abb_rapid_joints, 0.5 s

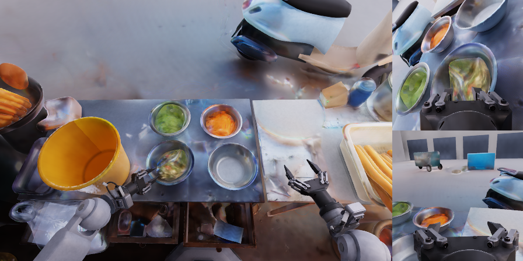R joints -97 62 71 133 41 -36 -27, 419 -339 274, 93 24 -28, 24 -97 -2, 90. L joints 90 -31 -38 -124 4 11 30, 429 210 130, 65 -49 -59, -75 -25 -62, 37. Camera 153 1 974, 50 4 -86, 1 -100 -3
T_ROB_R: MoveAbsJ [-96.6,61.8,71.0,133.3,40.6,-36.4,-27.0], vmax, fine, tool0;
T_ROB_R: g_MoveTo 89.8;
T_ROB_L: MoveAbsJ [90.3,-31.2,-38.0,-124.3,3.7,11.4,30.2], vmax, fine, tool0;
T_ROB_L: g_MoveTo 37.2;

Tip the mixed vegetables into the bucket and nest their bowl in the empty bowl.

T_ROB_L: MoveAbsJ [82.1,-15.0,-33.0,-123.2,9.6,4.5,40.4], vmax, fine, tool0;
T_ROB_L: g_MoveTo 36.4;
